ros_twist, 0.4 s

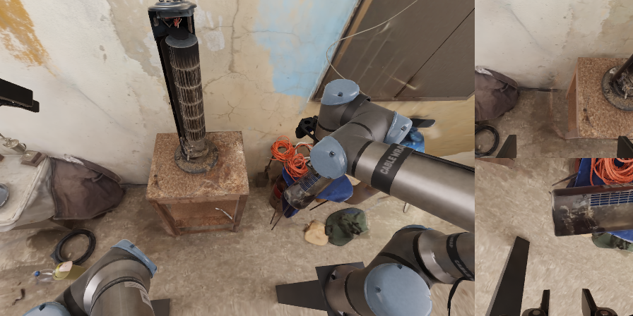R 361 -328 693, -15 -19 -97, 51 -86 9, 32. L 378 408 985, 48 -3 -88, -1 -100 2, 88. Camera 40 34 1303, 53 -12 -84, -10 -99 7

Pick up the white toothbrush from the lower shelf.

right_twist: {linear: {x: -0.126, y: 0.088, z: -0.220}, angular: {x: -0.65, y: 0.39, z: 0.74}}
right_gripper: {position: 0.032}
left_twist: {linear: {x: 0.000, y: 0.000, z: 0.000}, angular: {x: 0.00, y: 0.00, z: 0.00}}
left_gripper: {position: 0.088}
